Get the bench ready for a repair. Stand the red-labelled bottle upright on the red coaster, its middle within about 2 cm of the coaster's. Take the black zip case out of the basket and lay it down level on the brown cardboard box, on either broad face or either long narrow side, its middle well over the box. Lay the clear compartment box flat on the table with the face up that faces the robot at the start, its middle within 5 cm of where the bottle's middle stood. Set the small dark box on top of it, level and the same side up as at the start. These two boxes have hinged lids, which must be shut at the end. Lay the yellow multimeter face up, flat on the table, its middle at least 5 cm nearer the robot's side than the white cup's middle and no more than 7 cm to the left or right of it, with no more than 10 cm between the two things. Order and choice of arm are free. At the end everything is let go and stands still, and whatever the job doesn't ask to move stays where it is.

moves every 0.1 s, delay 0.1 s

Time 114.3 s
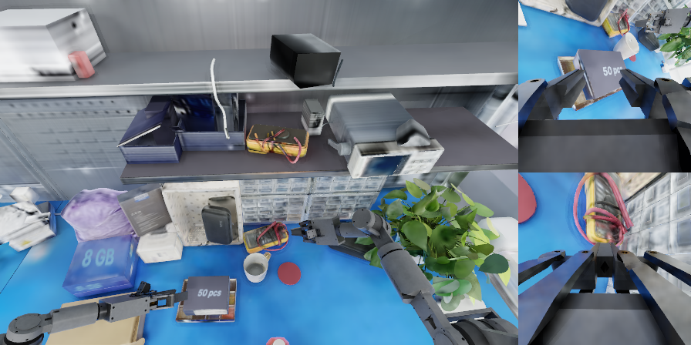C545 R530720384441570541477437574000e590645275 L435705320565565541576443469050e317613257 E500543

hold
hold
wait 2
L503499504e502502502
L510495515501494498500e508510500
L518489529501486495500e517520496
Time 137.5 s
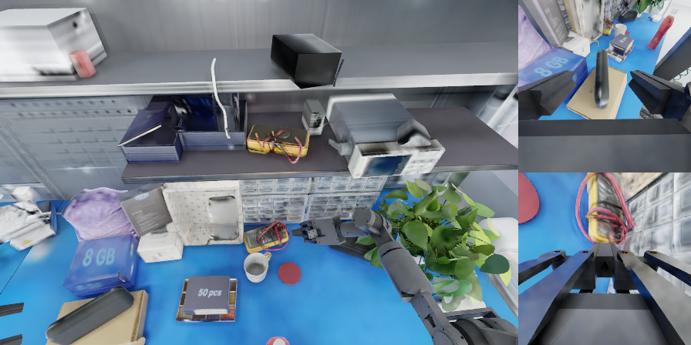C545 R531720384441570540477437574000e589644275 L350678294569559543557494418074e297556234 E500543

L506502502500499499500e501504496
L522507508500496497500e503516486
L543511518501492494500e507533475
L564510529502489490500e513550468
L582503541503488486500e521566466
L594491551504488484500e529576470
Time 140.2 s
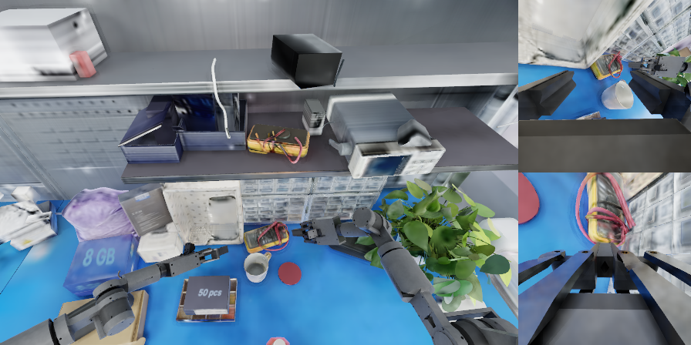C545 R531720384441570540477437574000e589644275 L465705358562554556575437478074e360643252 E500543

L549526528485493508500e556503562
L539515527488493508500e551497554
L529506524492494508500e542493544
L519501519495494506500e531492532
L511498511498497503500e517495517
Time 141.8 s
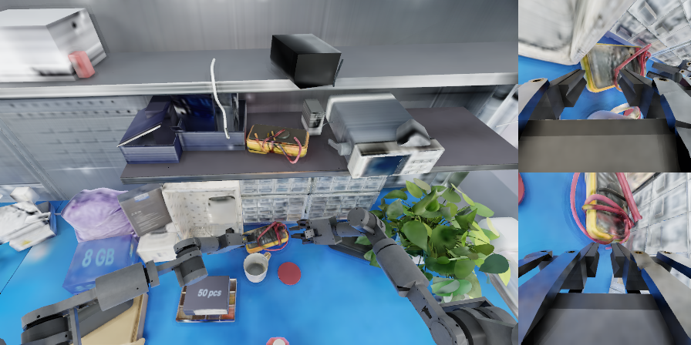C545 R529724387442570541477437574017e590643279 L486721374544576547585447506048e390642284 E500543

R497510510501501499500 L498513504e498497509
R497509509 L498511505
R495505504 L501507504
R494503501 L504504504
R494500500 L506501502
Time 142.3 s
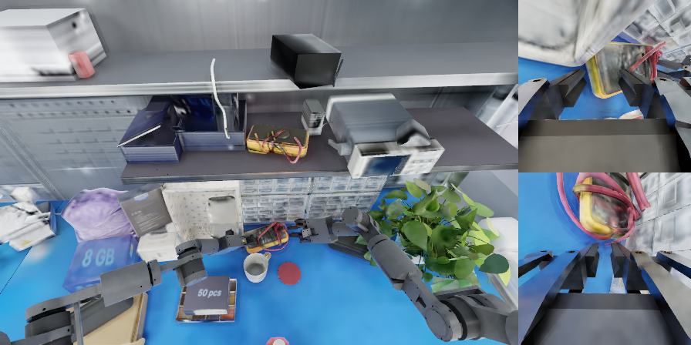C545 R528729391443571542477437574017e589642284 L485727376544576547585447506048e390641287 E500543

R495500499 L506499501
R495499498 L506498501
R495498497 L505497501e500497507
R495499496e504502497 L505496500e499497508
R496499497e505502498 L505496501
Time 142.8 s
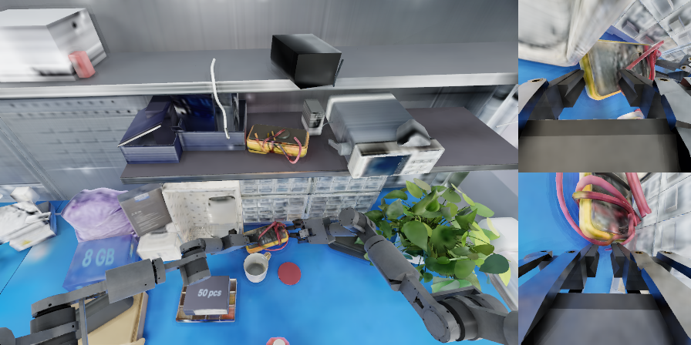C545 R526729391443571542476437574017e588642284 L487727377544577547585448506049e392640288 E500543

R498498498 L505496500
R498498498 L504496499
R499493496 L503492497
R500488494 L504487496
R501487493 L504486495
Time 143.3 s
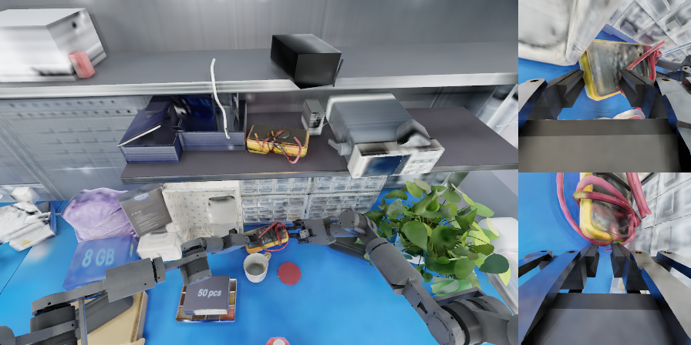C545 R526727389444571542476437574017e589643282 L488725376543577547585448507050e392640289 E500543

R501488493 L504486495e493498504
R500492495e509503495 L504489496e494498506
R499497497e509502499 L503494499
L503498500
L502499500
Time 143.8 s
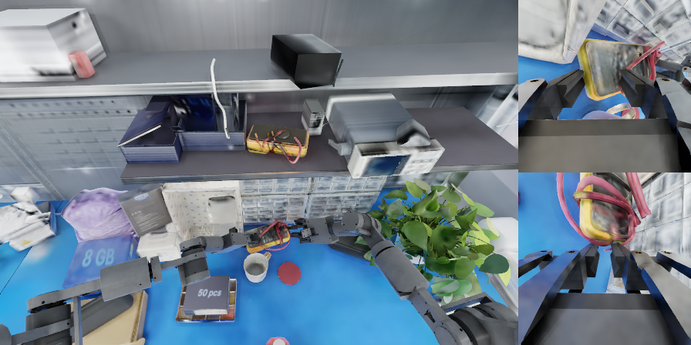C545 R527723387444571542476437574017e592644278 L488721374543577547585449507050e389640290 E500543

L502498500
L503498500
L503498501
L503498501
L502498500
L502498500
L503498500
L503498500
L502498500
L502499500
R499494499 L503493500
R500488498 L504487499
R500486498 L504485499
R500486498 L504484499
R500487498e509502499 L504484500
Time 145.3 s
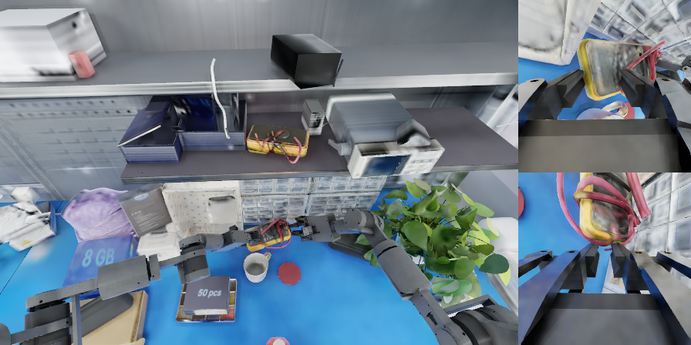C545 R528718387444571542476437574017e592645277 L489716374543577547585448507050e389639290 E500543

R500487497e510502499 L504485499
R501487497 L504485498
R500487496 L504485497
R500487496 L504485497
R500487496 L504485497
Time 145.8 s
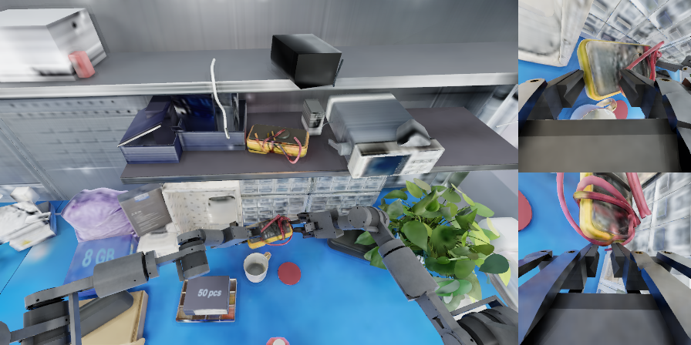C545 R529711386444571542476437574017e595645276 L490709373543577547585448507050e388639291 E500543

R500488493e509502497 L504486495e497498504
R500489491e511503495 L504488492e496499503
R501490490 L504488491
R501490490 L504488491
R500491490 L504489492
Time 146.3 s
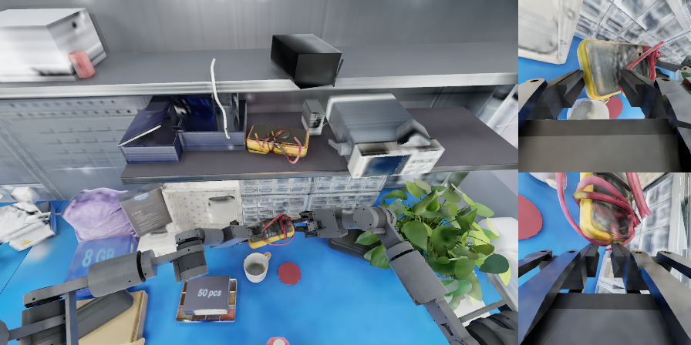C545 R530705382444571542476437574017e598646273 L491703369543577547585448507050e387639292 E500543

R500493489 L504491490
R500494487 L504493488
R500496485e510503490 L504494487
R500496485e512503490 L504494487
R500496486 L503494487
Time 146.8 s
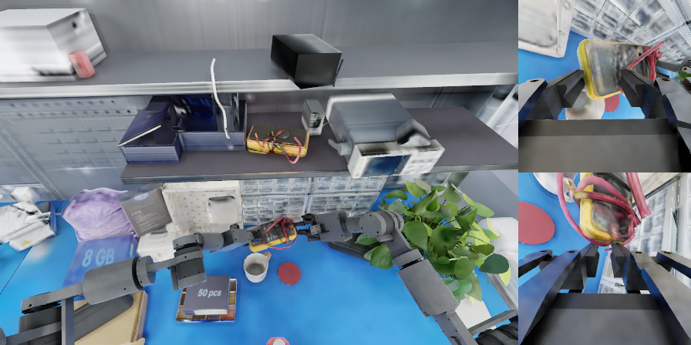C545 R530702377444571542476437574017e600647269 L492700364543577547585449507050e386640289 E500543

R500497486 L503495487
R500498485 L504496487
R500498485 L503497486
R500498485 L503497486
R499498485e509501490 L503497486
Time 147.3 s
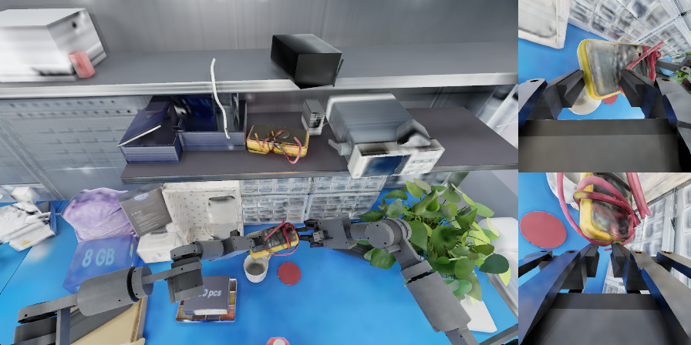C545 R531700370444571542476437574017e603648262 L493698356543577547585448507050e386641285 E500543

R499499485e510501490 L503497486
R500500485 L504498487e498501497
R500501485 L504498487e497501498
R500501485 L503498487
R499500485 L503498486
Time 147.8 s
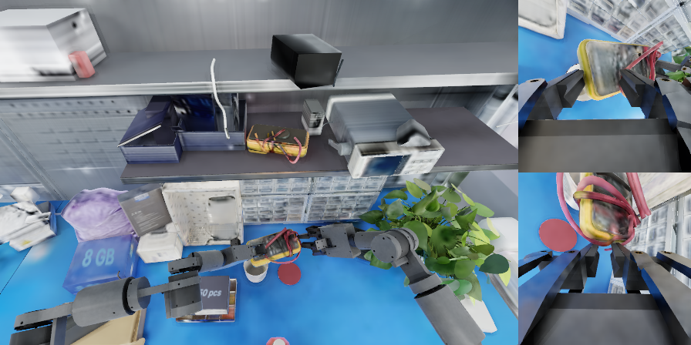C545 R532699362444571542476438574017e606649256 L493697349543577547585448507050e386643282 E500543

R499500485 L503499486
R499501485e508500489 L503500486500501500500
R499501485e509500489 L503500486
R500501485 L503500486
R500502486 L503500487
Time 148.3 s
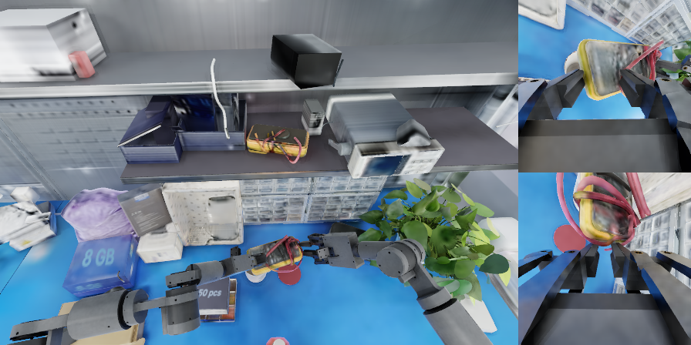C545 R533700356444572542477438575017e609649250 L494698342543577547586449506050e386644278 E500543

R499503485 L503501487
R499503485 L503502486e496501496
R499503485 L502502486e495501497
R499504485 L502502487
R499504486 L502502488
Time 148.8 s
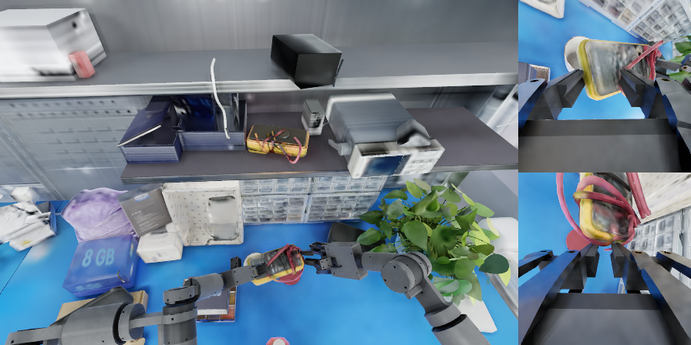C545 R533701348444572542476437574017e610648242 L495699334543577547586449506050e385645274 E500543

R499504487 L502503487
R498505486 L502504487
R498505486 L502504487
R499505486 L503504487
R499505486 L503504487e496501497
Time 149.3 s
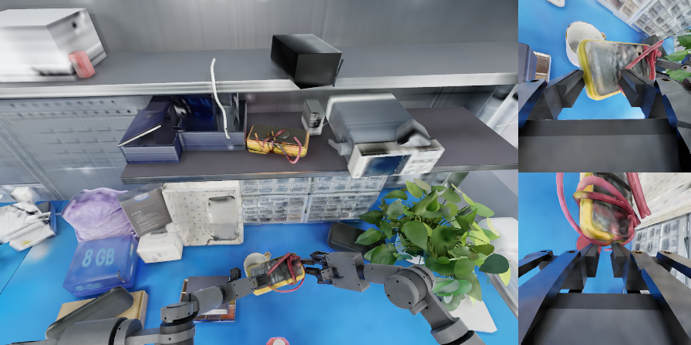C545 R533703342444572542476437574017e611647236 L495701328543577547586449506050e385646270 E500543

R498506486 L502505488e495500498
R497507487 L501506489
R497508487 L501507488
R497508487 L501507488
R498507488 L501506489
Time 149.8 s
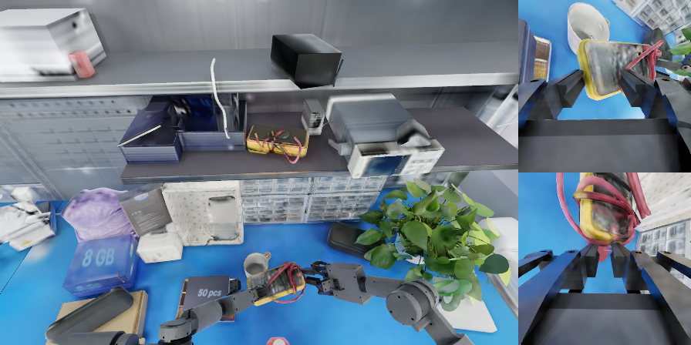C545 R533707335444571542476437574017e612645229 L495705321543577547586449506050e383646266 E500543

R497508488 L501507490
R497510489 L500508490
R497510489 L501508490
R497510489 L501509490
R497510489 L500509490e495500498
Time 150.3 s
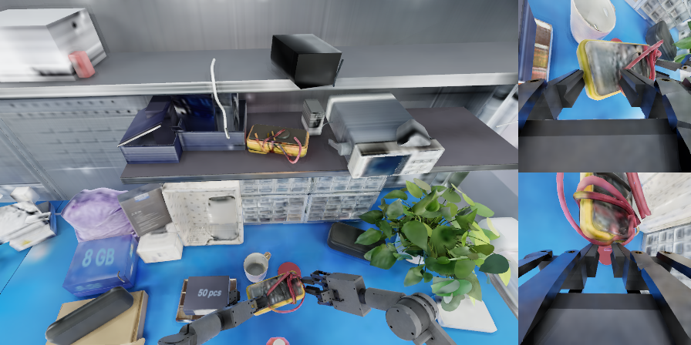C545 R533712329444571542476437574017e612644224 L494710316543577547586449506050e382647262 E500543

R496510490 L500509491e495500499
R496510491 L500509492
R496511490 L500509491
R497511490 L500509492
R497510491 L500509492
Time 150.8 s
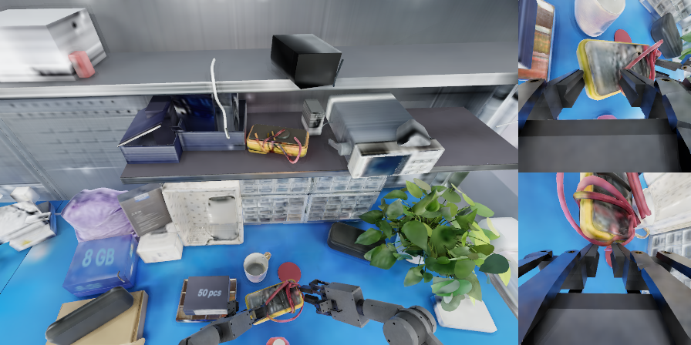C545 R532718325444571543476437574017e612643220 L493716311543577547586449506050e381647260 E500543

R497506494 L501505495
R497505495 L501504496
R497506494e494498494 L501505496
R497507494e493498494 L500506495
R497506494 L500505495
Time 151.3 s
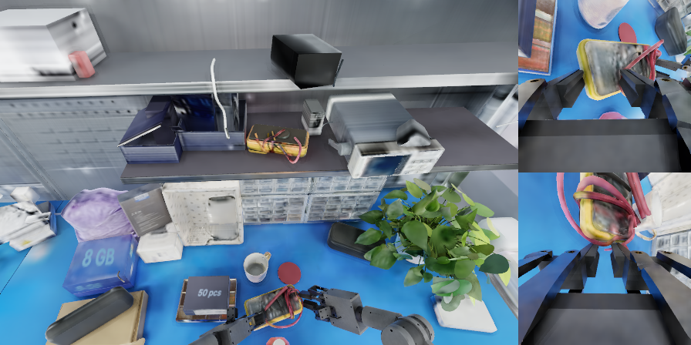C545 R531722322444571543476437574017e611642218 L492720308543577547586449506050e380647258 E500543

R497506495 L501504495
R497506495 L501504496
R497505495 L501504497
R498504496 L502503497
R498503497 L501503497
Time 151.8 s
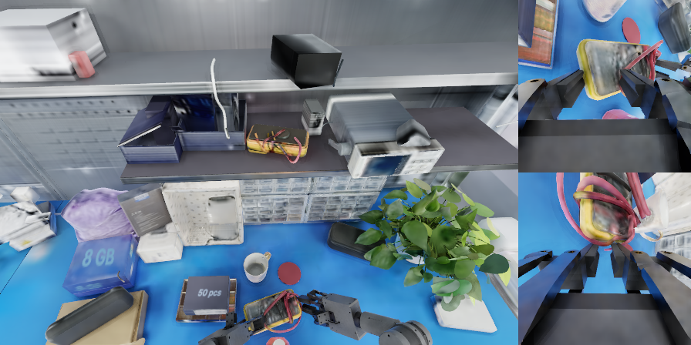C545 R530725320444571543476437574017e610641217 L492722306543577547586449506050e379647256 E500543

R498503497 L501502497e498500503
R498502497 L502501498e498500505
R498502497 L502501500
R498502497 L501501499
R498502497 L501501498
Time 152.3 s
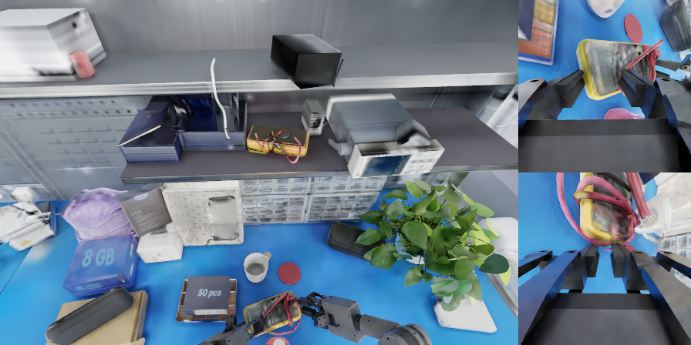C545 R530726319444571543476437574017e610641216 L491724305543577547586449506050e379647257 E500543

R498503498 L502501498
R498503498 L502501499
R498502497e495499497 L501501498
R498502497e495499497 L501501498
R498503497 L502501498
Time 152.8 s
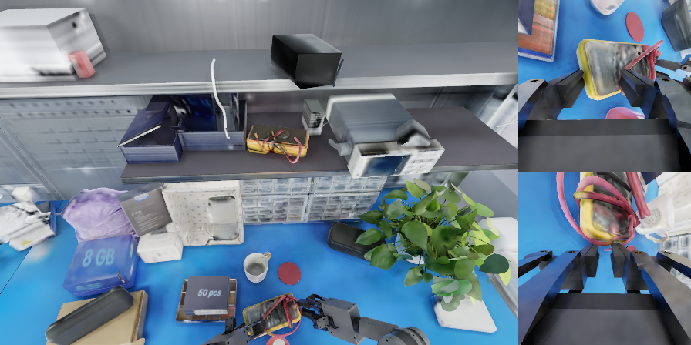C545 R530728318444571543476437574017e609641216 L491725304543577547586449506050e379647256 E500543

R498503497 L502501498
R498502497 L502502498
R498501498 L502501499
R498501499 L502499499
R498500499 L502498500
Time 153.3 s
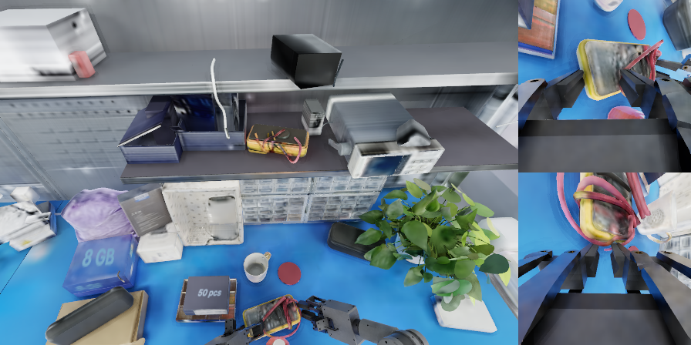C545 R529729317444571543476437574017e609641216 L491727303543577547586449506050e379647255 E500543

R498500499 L502499500
R498500498 L502499500
L502499500
L502498500
L502498500
L502499500
L502499500
L502499500
L502499500
L502499500
L503498500
R503502502 L497501500
R507503505 L492505499
R505502503 L494504500
R507500503 L492501498
R512499503 L489498496
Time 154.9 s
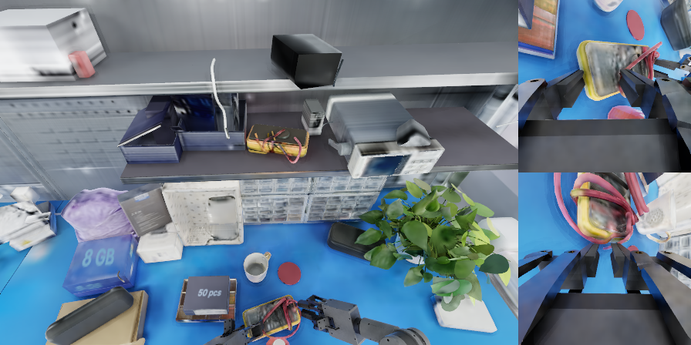C545 R530729317443571542476437574017e611641216 L490727303544576547585447505050e377646255 E500543

R511499502 L490499496
R505494499 L496494497
R501489498 L498489498
R501487498 L499487497
R501487498 L499487497
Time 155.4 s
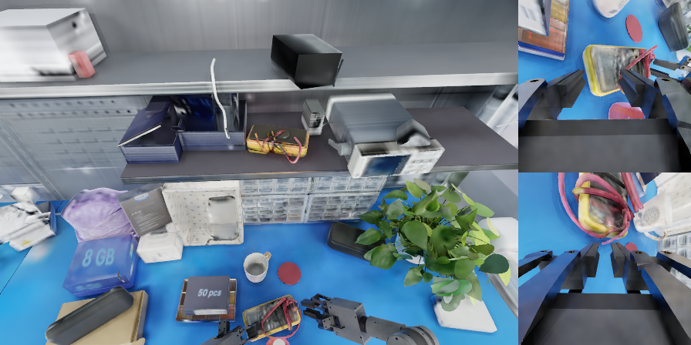C545 R533726317443571542476437574017e614641216 L487723302545576547585447505050e373646254 E500543

R501488498 L499487498
R501487498 L499487498
R501487497e494496492 L499487497
R501487497e494496492 L499487497
R501487497 L499487497
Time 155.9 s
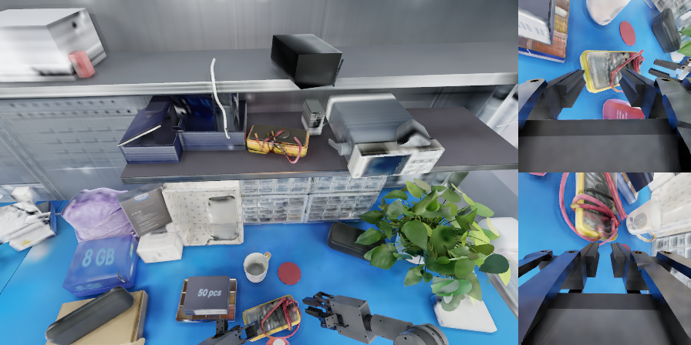C545 R533718316443571542476437574017e613639212 L487715300545576548584447505050e372646253 E500543

R501487498 L500488497
R501487498 L500488497
R501487498 L499487497
R501488498 L499487498
R501487498 L499486498
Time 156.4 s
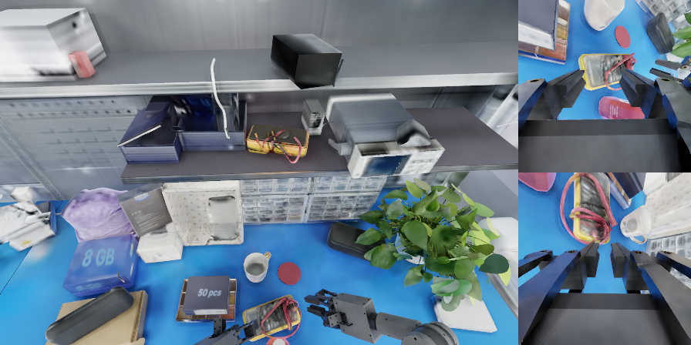C545 R534711315443571542476437574017e612638210 L486708299545576548585447505050e372646252 E500543

R501491498 L500490498
R500496499 L500497499
hold
hold
hold
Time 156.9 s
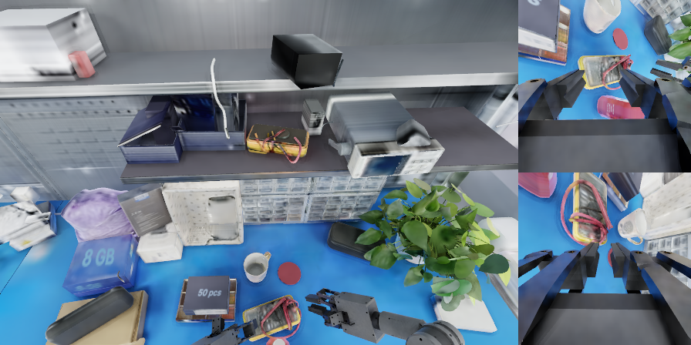C545 R534708315443571542476437574017e612637208 L486705299544576548585447505050e372646251 E500543

R499501497499501501500e499499497
R496502488497501503500e500496493
R493503476494501506500e503493488
R490503467492503510500e504489482
R488502460490504512500e505485477
R488499454488506514500e505482474
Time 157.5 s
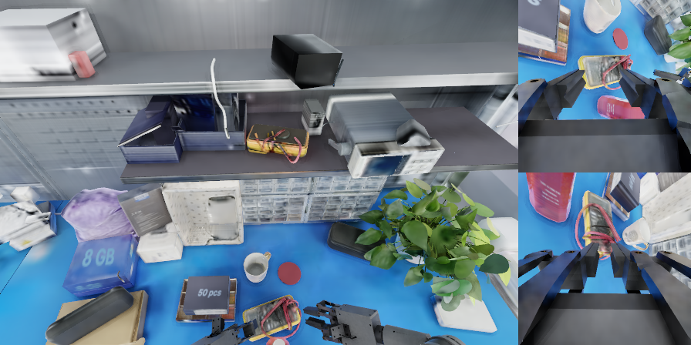C545 R530708304436568537486442580017e613633202 L486705299544576548585447505050e372646251 E500543

R489495453487507515500e505478472
R491491454486509516500e505476471
R494488457485512516500e505473470
R498486461485513516500e505471471
R502485465486514515500e504469472
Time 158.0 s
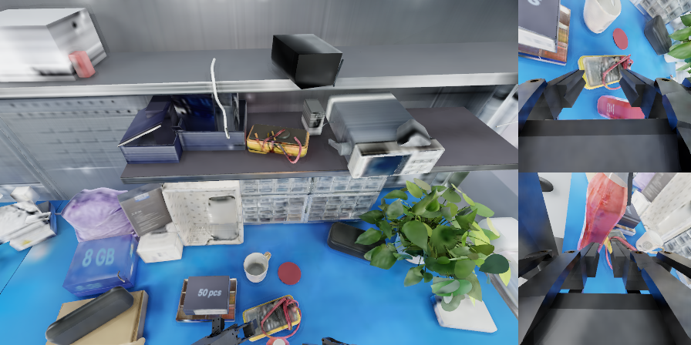C545 R526703280424556533514464592017e616621188 L486705299544576548585447505050e372646251 E500543

R506485471487516513500e503469474
R508485477488516512500e502470477
R512488481488515510500e502472481
R513490486490513508500e501476484
R512492489492511506500e500480487
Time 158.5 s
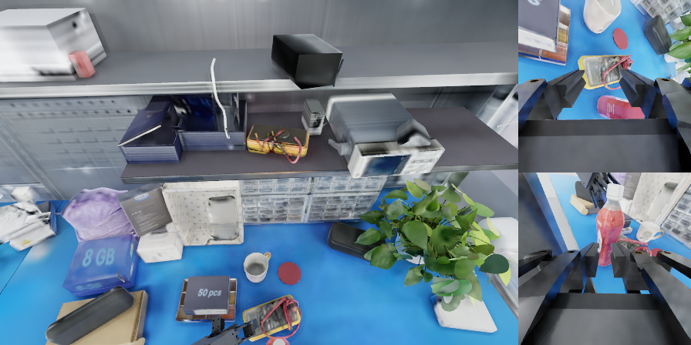C545 R529696268423547543544492589017e617606176 L486705299544576548585447505050e372646251 E500543

R510495493494509504500e500484491
R506498496497505502500e500491495
R502499498e500497498
hold
hold
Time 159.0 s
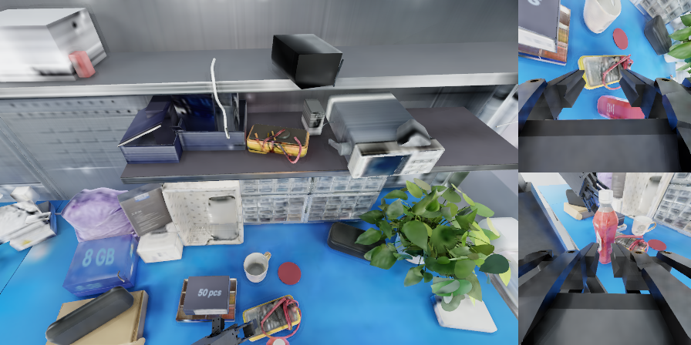C545 R533694265425547548554500584017e617600173 L486705299544576548585447505050e372646251 E500543

hold
hold
R496503503500500500540
R491506506500500500540
R489506507500500500540
R489506508500500500528e505512507
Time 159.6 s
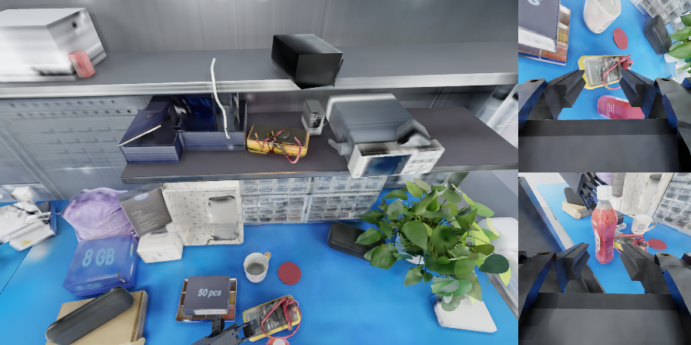C545 R532696267426547548554500584053e616602173 L486705299544576548585447505050e372646251 E500543

R489506507500500500516e508513508
R489506506500500500507
R492506507
R491505506
R490506507e504512508
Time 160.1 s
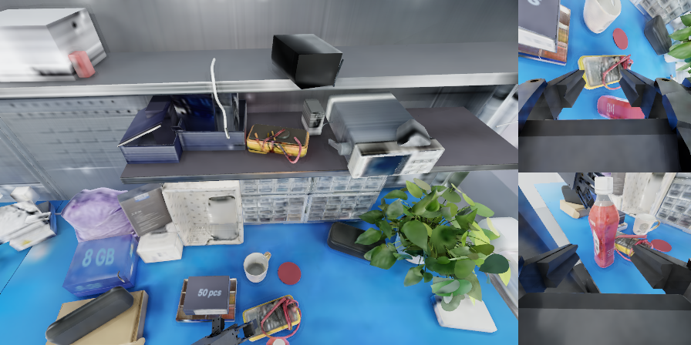C545 R526699270426547548555500584073e616607177 L486705299544576548585447505050e372646251 E500543

R489506507e506513510
R489506506
R489507508
R489506508
R491505506e503510508
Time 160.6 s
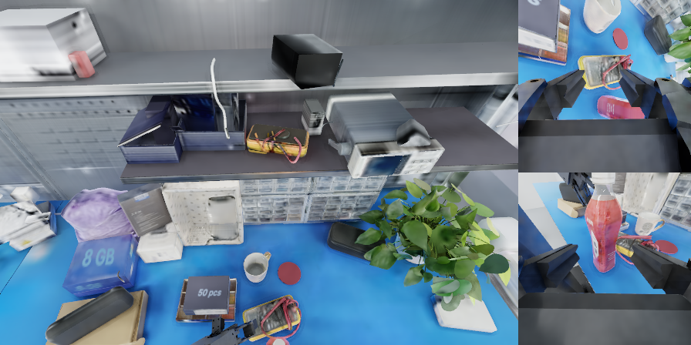C545 R521702274426547548555500584073e614613180 L486705299544576548585447505050e372646251 E500543

R491505506e506511509
R490506507
R489506507
R489506507
R490505507e500511510
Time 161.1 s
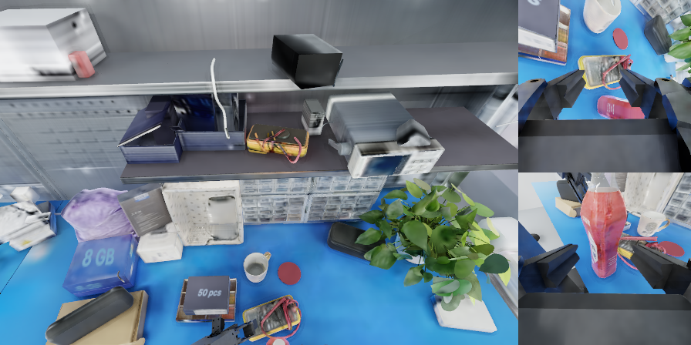C545 R516706277426547548555500584073e613618184 L486705299544576548585447505050e372646251 E500543

R490505507e503511511
R492506506
R495503504
R495502503
R494503504e502507507
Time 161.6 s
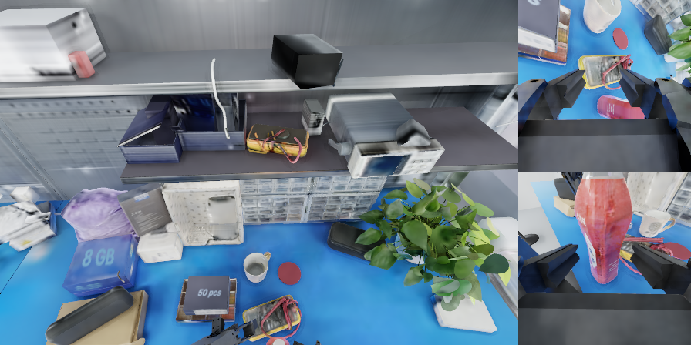C545 R511708279426547548555500584073e612622188 L486705299544576548585447505050e372646251 E500543

R494504505e504508509
R494504504
R495503504
R495503503
R495502503
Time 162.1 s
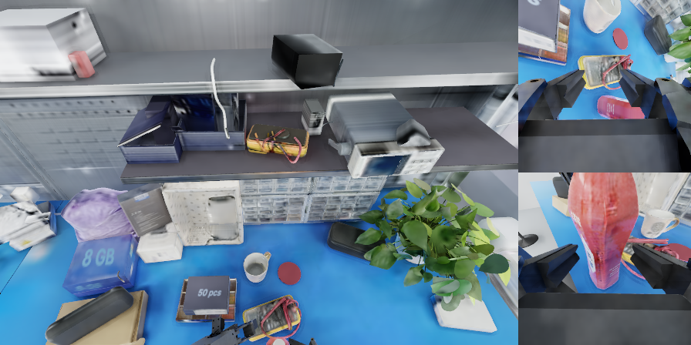C545 R508710281426547548555501584073e612624191 L486705299544576548585447505050e372646251 E500543

R496502503e505506506
R497502502e507506507
R498502502
R497502502
R497501502
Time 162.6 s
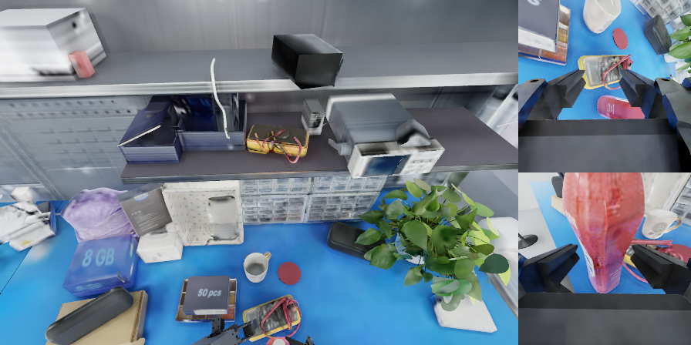C545 R507711283426547548555501584073e612626193 L486705299544576548585447505050e372646251 E500543

R498501502
R497502502e503504505
R497502502e504505506
R497501502
R497501501
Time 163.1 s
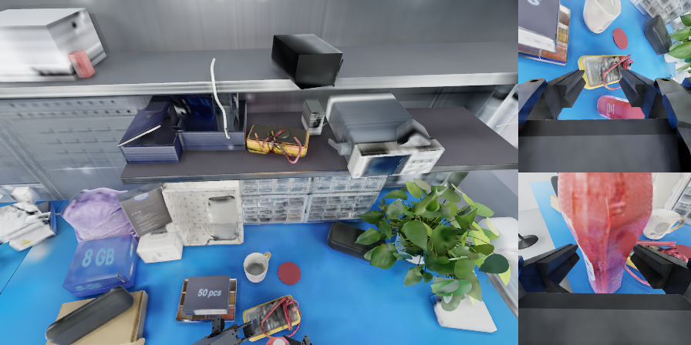C545 R505711283426547548555501584073e612628194 L486705299544576548585447505050e372646251 E500543

R497502501
R498502502
R498501502
hold
Re504502503
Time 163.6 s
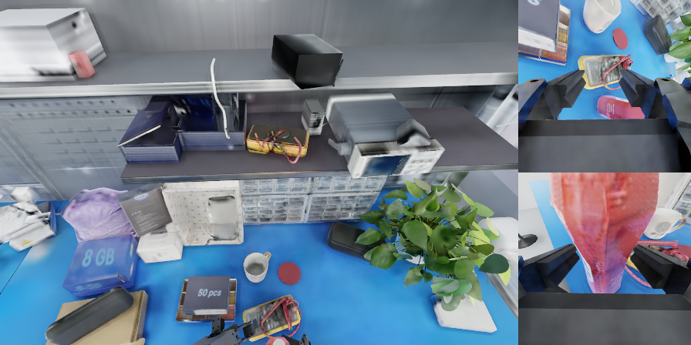C545 R504712284426547548555501584073e611629195 L486705299544576548585447505050e372646251 E500543

Re505502503
hold
hold
hold
R500500500500500500460
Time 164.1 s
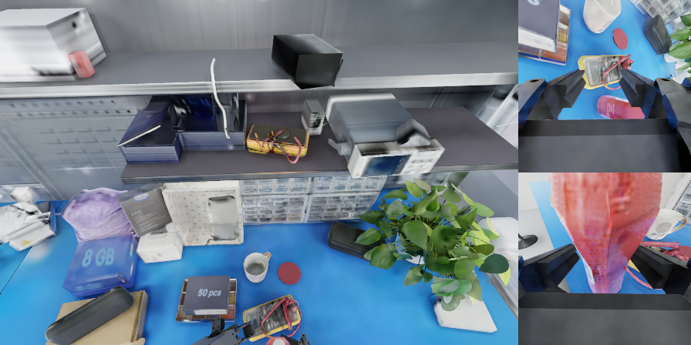C545 R504712284426547548555501584073e612629196 L486705299544576548585447505050e372646251 E500543

R500500500500500500460
R500500500500500500460
R500500500500500500460
R500501500500500500460
R500500500500500500460
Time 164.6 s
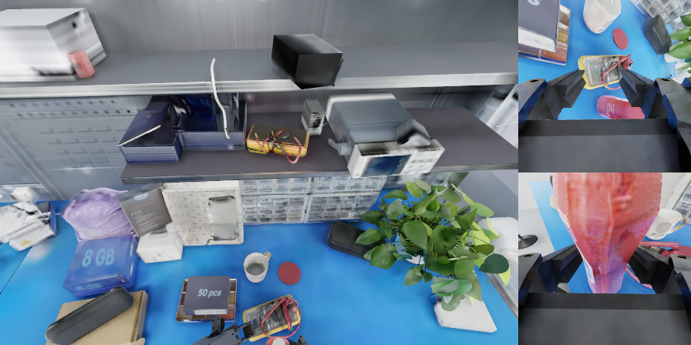C545 R504712284426547548555501584060e612629196 L486705299544576548585447505050e372646251 E500543

R502494500
R505489500
R506489500
R505487500
R505487500
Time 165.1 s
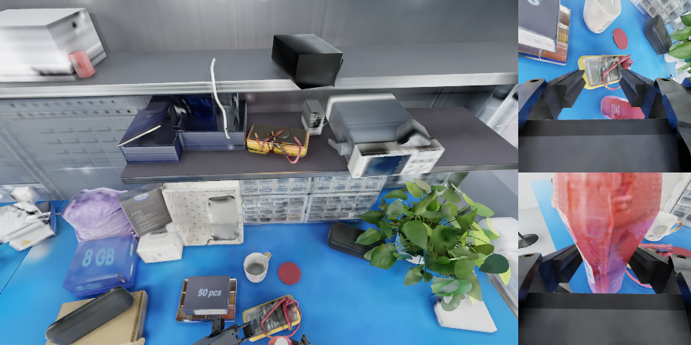C545 R506709284426548548554500584060e612627193 L486705299544576548585447505050e372646251 E500543

R504490500e505497496
R504490500e506497497
R504488500
R505488500
R506488500
